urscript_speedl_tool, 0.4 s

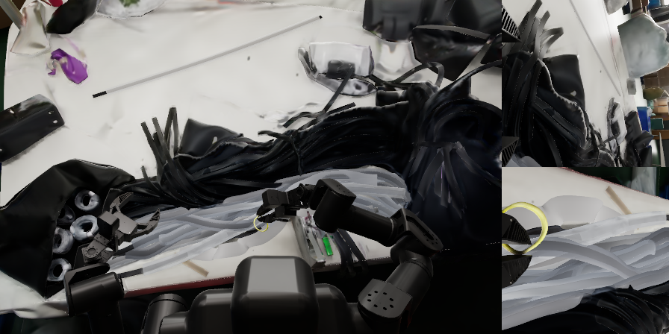R 52 1079 306, -59 81 -8, -16 -1 99, 12. L -313 966 326, 43 35 83, 86 11 -49, 94. Camera 1207, 1 91 42, 100 -1 0

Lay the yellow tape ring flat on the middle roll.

speedl(in_tool([0.003, 0.033, -0.010, -0.15, 0.02, 0.31]), a=5) # right
rq_move(255) # right
speedl(in_tool([0.017, 0.090, 0.075, -0.16, -0.10, 0.22]), a=5) # left
rq_move(18) # left
